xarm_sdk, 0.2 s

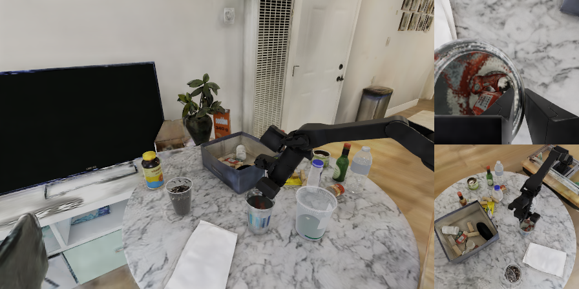R 555 118 116, 36 19 -91, 21 -97 -12, 8. Camera 245 605 574, 67 -60 -44, -68 -73 -3
arm.set_servo_cartesian([554.6, 117.9, 115.7, -172.3, -22.7, 9.3])
arm.set_gripper_position(76)

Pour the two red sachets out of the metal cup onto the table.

arm.set_servo_cartesian([550.0, 127.5, 125.7, -172.4, -22.7, 10.2])
arm.set_gripper_position(78)
